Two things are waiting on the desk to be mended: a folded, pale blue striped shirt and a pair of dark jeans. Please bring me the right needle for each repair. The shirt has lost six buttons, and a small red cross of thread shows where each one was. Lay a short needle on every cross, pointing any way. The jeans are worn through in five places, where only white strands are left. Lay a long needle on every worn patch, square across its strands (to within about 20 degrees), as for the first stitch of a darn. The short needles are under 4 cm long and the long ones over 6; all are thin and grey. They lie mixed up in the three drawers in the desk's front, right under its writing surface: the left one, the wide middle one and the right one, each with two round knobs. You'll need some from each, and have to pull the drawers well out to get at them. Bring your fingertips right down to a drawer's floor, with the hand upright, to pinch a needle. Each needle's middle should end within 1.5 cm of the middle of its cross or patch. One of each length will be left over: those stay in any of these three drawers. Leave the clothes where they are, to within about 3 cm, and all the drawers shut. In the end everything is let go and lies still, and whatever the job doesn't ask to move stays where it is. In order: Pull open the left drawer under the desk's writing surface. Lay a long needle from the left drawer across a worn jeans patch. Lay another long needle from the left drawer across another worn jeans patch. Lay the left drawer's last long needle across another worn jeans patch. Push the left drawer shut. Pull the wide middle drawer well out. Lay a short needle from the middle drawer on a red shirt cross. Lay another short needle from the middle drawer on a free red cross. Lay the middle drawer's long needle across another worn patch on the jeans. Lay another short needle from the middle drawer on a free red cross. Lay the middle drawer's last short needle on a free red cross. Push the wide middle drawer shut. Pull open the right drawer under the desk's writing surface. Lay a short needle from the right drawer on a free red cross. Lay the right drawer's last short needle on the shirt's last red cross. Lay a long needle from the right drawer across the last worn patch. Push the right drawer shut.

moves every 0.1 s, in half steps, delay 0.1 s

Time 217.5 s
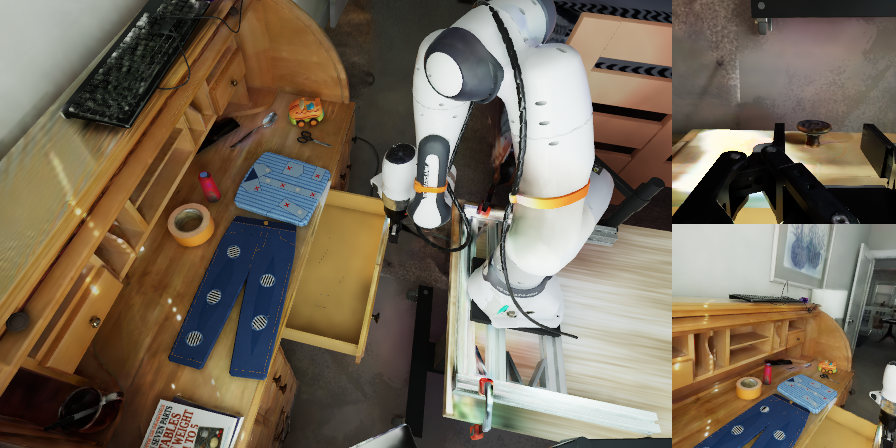C558 R546758405509600497478499402060e559589390

R502494501
R502494501
R502494501
R502492501
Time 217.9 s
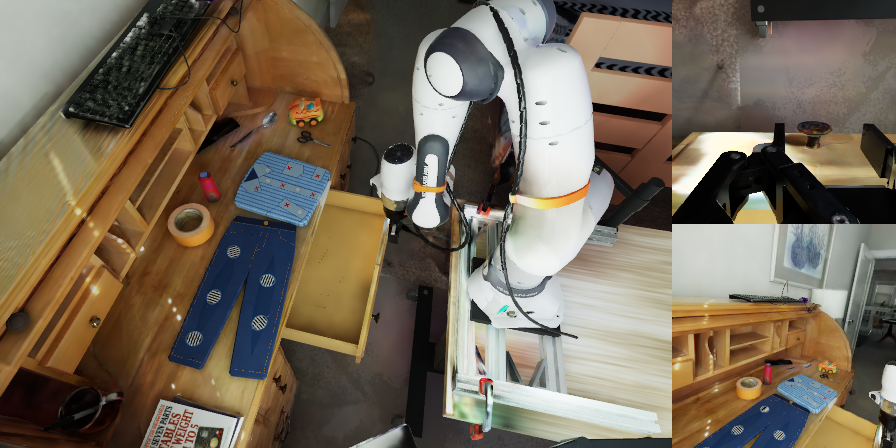C558 R546758405511599497476499403060e559589390

R502494501
R500494500
hold
hold
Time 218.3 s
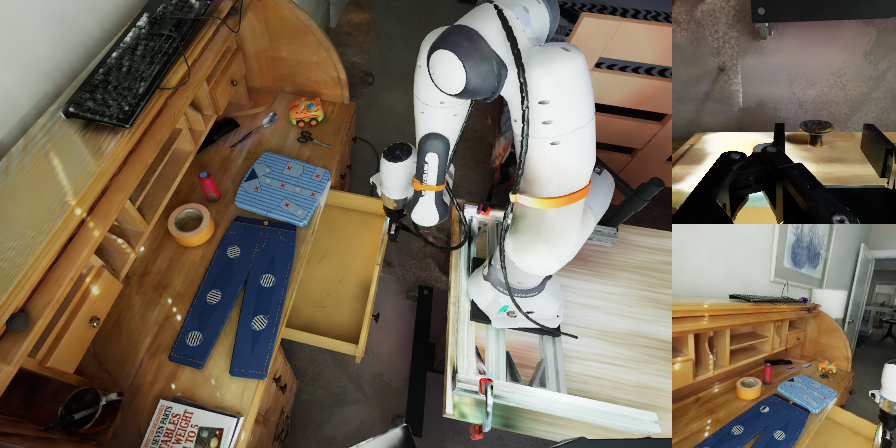C558 R546758406511599497475500403060e560588390

R501500496
R503500497
R503500497
R501516496
R501532498
R501548498
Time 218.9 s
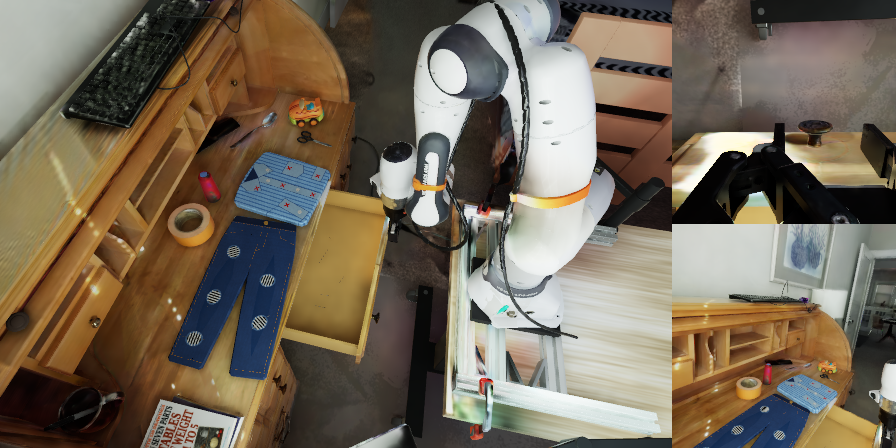C558 R546758406512599497475500403060e559589390

R497562501
R494564504501498503490
R491564507503498503490
R490552509503498503493
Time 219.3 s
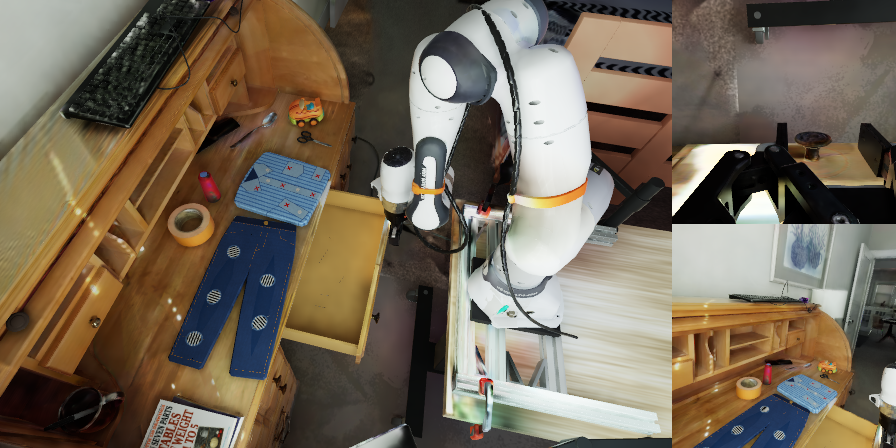C558 R547762404512599495475498403050e557592392

R489540511
R489530511503498503460
R490522513503500503460
R491520512503500503460
